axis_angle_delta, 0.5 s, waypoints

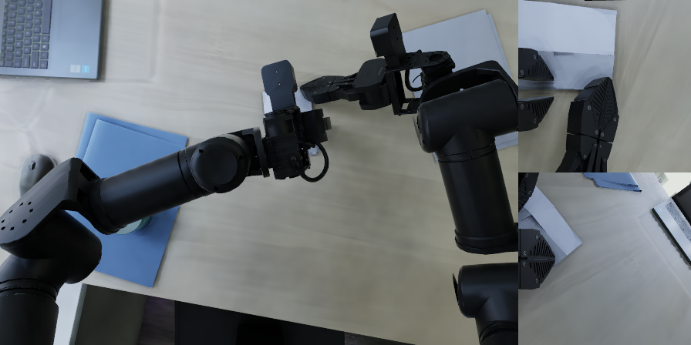R 511 -106 28, 10 76 -65, 79 -45 -40, 0. L 436 -116 27, 22 -29 -93, 14 -94 32, 21. Camera 302 -4 718, 5 0 -100, 0 -100 0

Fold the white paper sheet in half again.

right rotation: -0.55 0.72 -0.42 0.5
left position: -0.5 1.0 3.5; rotation: -0.72 0.69 0.08 0.5; gripper: 3.0
